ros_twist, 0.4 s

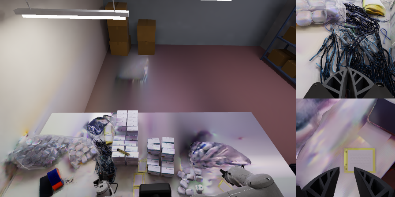R 236 -593 121, 17 -20 -96, -76 -65 0, 25. L 337 379 28, 71 27 -65, 38 -92 3, 7. Camera -68 49 1320, 70 -4 -71, -3 -100 3

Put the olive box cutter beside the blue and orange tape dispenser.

right_twist: {linear: {x: 0.000, y: 0.000, z: 0.000}, angular: {x: 0.00, y: 0.00, z: 0.00}}
right_gripper: {position: 0.024}
left_twist: {linear: {x: 0.001, y: -0.001, z: 0.002}, angular: {x: 0.00, y: 0.01, z: 0.01}}
left_gripper: {position: 0.022}
